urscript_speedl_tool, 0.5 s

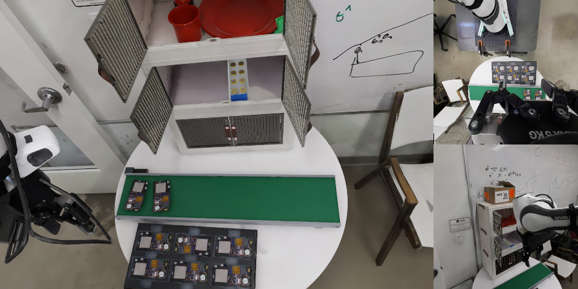R -349 540 179, 16 97 -20, -98 18 10, 75. Camera 1166, -13 84 53, 99 15 0

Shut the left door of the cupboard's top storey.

speedl(in_tool([-0.217, 0.050, -0.164, -0.20, -0.53, 0.53]), a=5)
rq_move(136)
